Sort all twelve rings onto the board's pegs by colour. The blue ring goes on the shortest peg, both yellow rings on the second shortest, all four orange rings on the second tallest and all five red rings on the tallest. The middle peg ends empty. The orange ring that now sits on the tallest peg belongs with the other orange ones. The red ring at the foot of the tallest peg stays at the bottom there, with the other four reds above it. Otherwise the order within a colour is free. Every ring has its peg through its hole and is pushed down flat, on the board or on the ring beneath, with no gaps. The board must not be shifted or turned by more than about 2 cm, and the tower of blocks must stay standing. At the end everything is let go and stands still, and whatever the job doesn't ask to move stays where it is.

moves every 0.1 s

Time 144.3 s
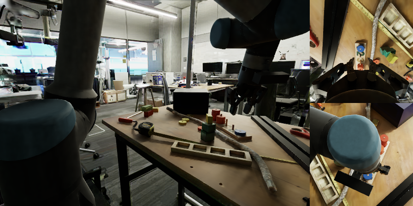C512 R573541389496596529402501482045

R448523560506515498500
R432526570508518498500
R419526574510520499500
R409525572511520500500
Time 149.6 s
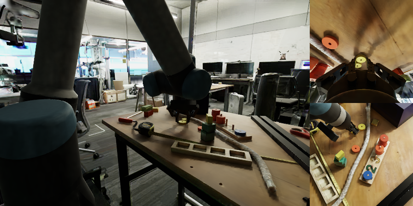C512 R529560423507589546401500516033

R500483500
R501478501
R501475501
R501474501
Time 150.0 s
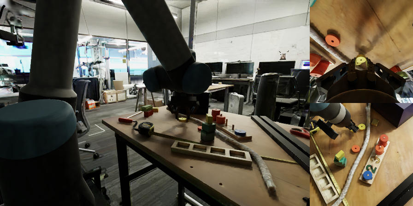C512 R529556423507589546401499516033

R500477501
R500482500
R500488500
R500492500
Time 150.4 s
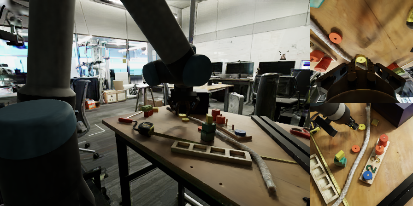C512 R529552423507589546401499516033

R501495501
R501496501
R501497501
R501497501
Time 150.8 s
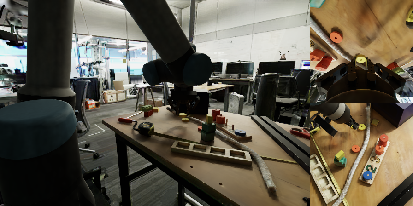C512 R530551423507589546401500516033

R500498500
hold
hold
hold
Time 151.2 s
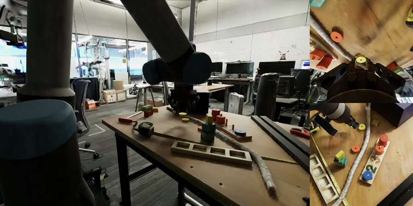C512 R530551423507588546401500516033

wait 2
R503501499
R514500495499497500490
R530499489498493500490
R548497481497489500490
R565495473497485500490
